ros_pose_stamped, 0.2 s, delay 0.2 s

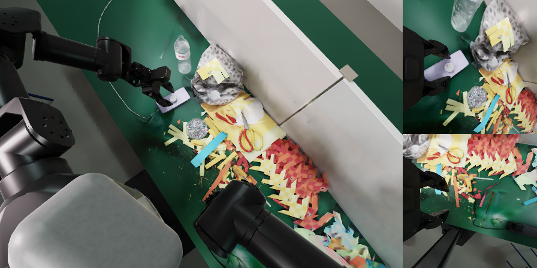R 246 -88 194, 0 0 -100, -97 -23 0, 56. L 352 388 30, 38 -33 -86, -64 -77 1, 56. Camera 233 -11 940, 14 19 -97, 81 -58 0
right_pose: {position: {x: 0.2461, y: -0.0883, z: 0.1937}, orientation: {x: -0.783, y: 0.622, z: -0.001, w: 0.001}}
right_gripper: {position: 0.0556}
left_pose: {position: {x: 0.3518, y: 0.3883, z: 0.0301}, orientation: {x: 0.908, y: -0.329, z: 0.243, w: 0.093}}
left_gripper: {position: 0.0559}

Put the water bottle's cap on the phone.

right_pose: {position: {x: 0.2461, y: -0.0883, z: 0.1938}, orientation: {x: -0.783, y: 0.622, z: -0.002, w: 0.001}}
right_gripper: {position: 0.0564}
left_pose: {position: {x: 0.3364, y: 0.4018, z: 0.0839}, orientation: {x: 0.908, y: -0.330, z: 0.243, w: 0.093}}
left_gripper: {position: 0.0562}
